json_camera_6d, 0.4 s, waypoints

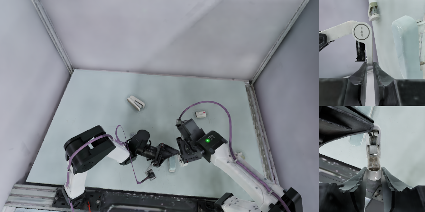R 112 217 809, -19 28 94, 95 -20 25, 22. L 74 215 879, 93 36 6, -21 39 90, 8. Camera 938, 2 -54 -84
{"right": {"position": [0.112, 0.217, 0.809], "rotation": [-0.258, -0.940, 0.222, 0.947, -0.200, 0.253], "gripper": 0.022}, "left": {"position": [0.074, 0.215, 0.879], "rotation": [-0.302, 0.848, -0.436, -0.210, 0.386, 0.898], "gripper": 0.008}}

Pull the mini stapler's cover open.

{"right": {"position": [0.120, 0.247, 0.804], "rotation": [-0.286, -0.909, 0.303, 0.944, -0.213, 0.251], "gripper": 0.018}, "left": {"position": [0.076, 0.206, 0.872], "rotation": [-0.296, 0.864, -0.407, -0.182, 0.368, 0.912], "gripper": 0.000}}
